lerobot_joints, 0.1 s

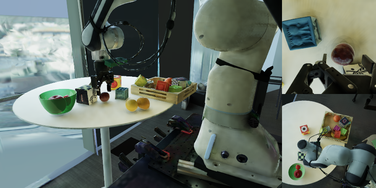R joints -14 29 5 -116 -4 144 -13, 595 -92 50, -1 0 -100, -15 99 1, 74. Camera -82 476 325, 58 -75 -31, -79 -61 0
{"j1.pos": -14.2, "j2.pos": 29.4, "j3.pos": 5.4, "j4.pos": -115.6, "j5.pos": -4.0, "j6.pos": 143.8, "j7.pos": -13.3, "grip.pos": 85}

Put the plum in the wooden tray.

{"j1.pos": -13.9, "j2.pos": 31.0, "j3.pos": 4.9, "j4.pos": -115.2, "j5.pos": -4.4, "j6.pos": 145.1, "j7.pos": -12.6, "grip.pos": 85}
